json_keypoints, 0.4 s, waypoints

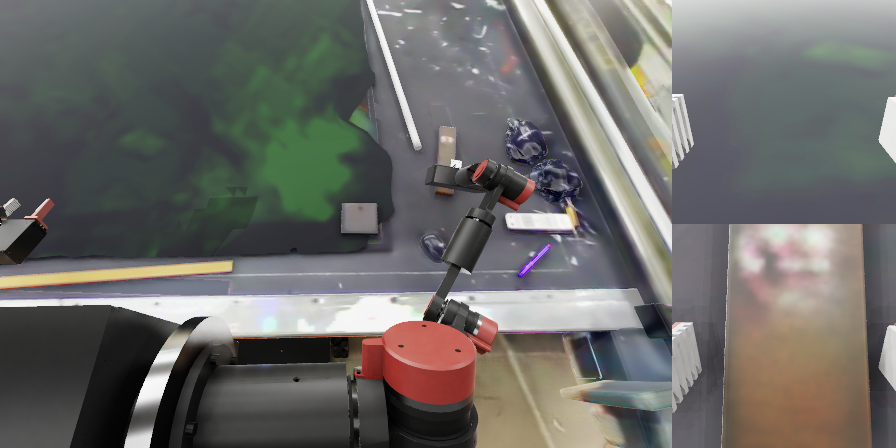R 518 -627 22, 49 -11 -87, -23 -97 0, 69. L 397 413 142, 94 2 -33, 0 -100 -5, 70. Camera 36 -297 759, 43 -1 -90, -2 -100 0
{"right": {"points": [459.6, -613.4, 126.1, 528.4, -583.6, 22.3, 508.1, -670.6, 22.3]}, "left": {"points": [284.0, 410.8, 181.6, 397.3, 368.0, 139.5, 397.2, 457.8, 144.0]}}

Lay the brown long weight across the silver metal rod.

{"right": {"points": [454.5, -613.9, 146.7, 522.4, -583.1, 42.5, 502.1, -670.8, 42.2]}, "left": {"points": [283.6, 410.8, 180.9, 396.7, 367.9, 138.6, 396.6, 457.8, 143.1]}}
